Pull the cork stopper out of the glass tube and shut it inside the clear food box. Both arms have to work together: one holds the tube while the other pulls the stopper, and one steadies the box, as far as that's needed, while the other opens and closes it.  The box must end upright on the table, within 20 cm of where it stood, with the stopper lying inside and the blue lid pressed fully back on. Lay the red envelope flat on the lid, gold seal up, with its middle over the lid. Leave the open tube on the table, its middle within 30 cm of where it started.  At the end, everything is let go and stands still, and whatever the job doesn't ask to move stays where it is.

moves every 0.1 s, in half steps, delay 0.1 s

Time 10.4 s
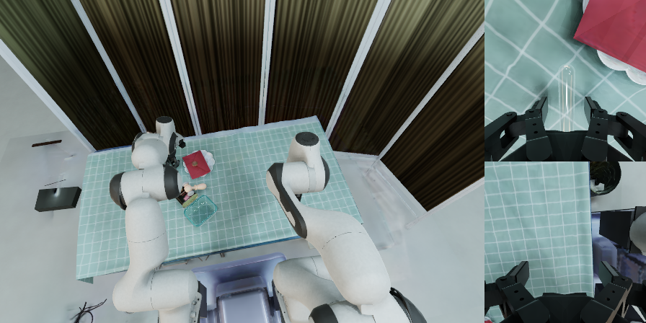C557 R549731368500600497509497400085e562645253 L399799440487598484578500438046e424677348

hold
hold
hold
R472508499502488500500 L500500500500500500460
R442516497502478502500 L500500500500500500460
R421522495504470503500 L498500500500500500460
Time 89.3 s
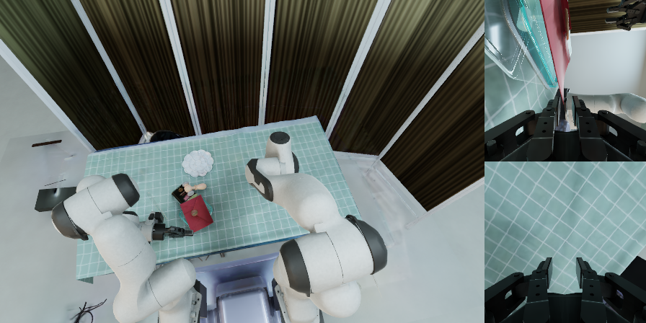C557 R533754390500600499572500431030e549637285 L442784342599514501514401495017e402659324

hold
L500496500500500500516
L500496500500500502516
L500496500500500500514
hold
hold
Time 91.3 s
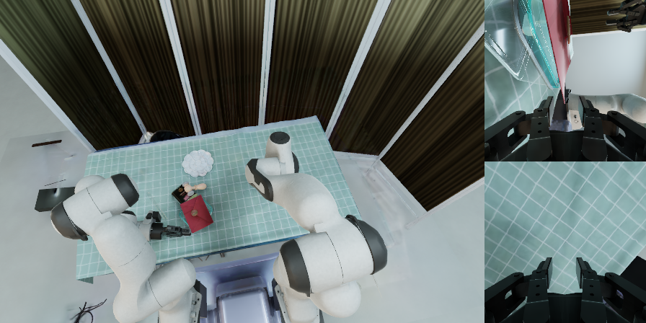C557 R533754390500600499572500431030e549637285 L438784343599515502515401494032e401658323

L440442485492500513500
L439418487490500519500
L439400487489500524500
L444388483489498526500
L465414479492498519500
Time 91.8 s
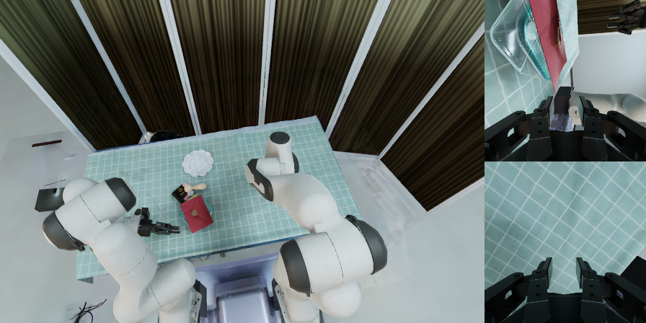C557 R533754390500600499572500431030e549637285 L427775344597524501524403497032e404652315

L486444475494498511500
L503476472495500505500
L508496471492502500500
L505506472492502499500
L501508476492502500500
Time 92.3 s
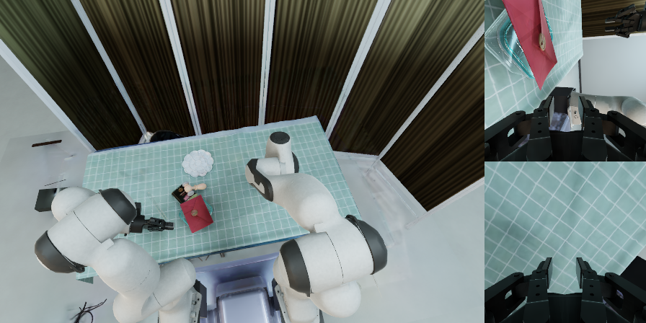C557 R533754390500600499572500431030e549637285 L424766343595531503531405498032e411643303

L497506483
L494504491
L494504497
L496502499
hold
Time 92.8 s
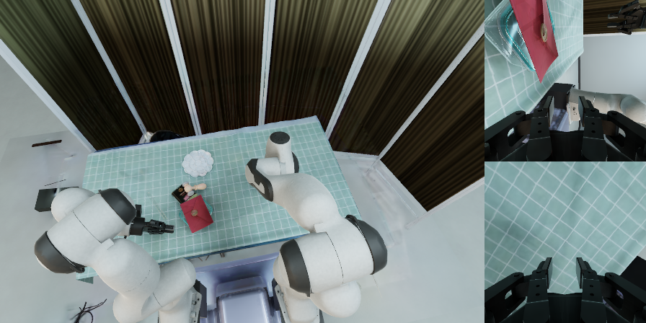C557 R533754390500600499572500431030e549637285 L424766341595531501531405501032e411643303

hold
hold
hold
hold
hold
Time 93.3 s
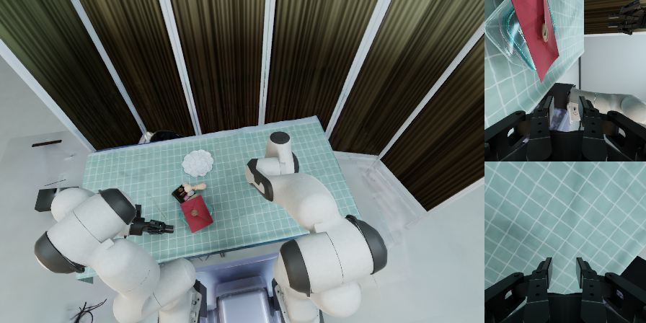C557 R533754390500600499572500431030e549637285 L424766341595531501531405501032e411643303

hold
hold
hold
hold
hold
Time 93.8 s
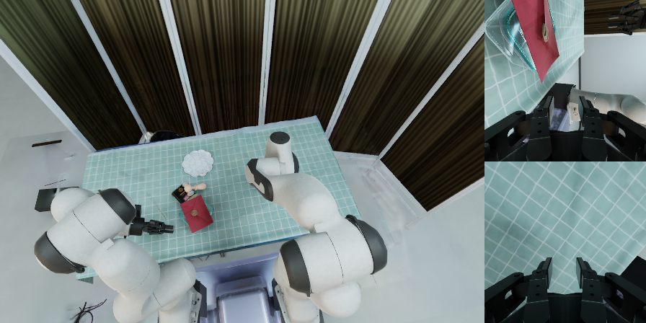C557 R533754390500600499572500431030e549637285 L424766341595531501531405501032e411643302

hold
hold
hold
hold
hold
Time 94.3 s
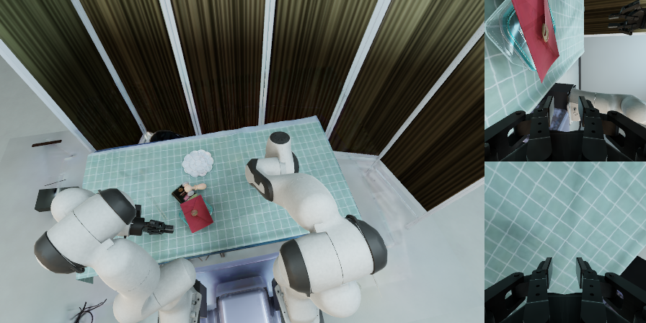C557 R533754390500600499572500431030e549637285 L424766341595531501531405501032e411643302

done
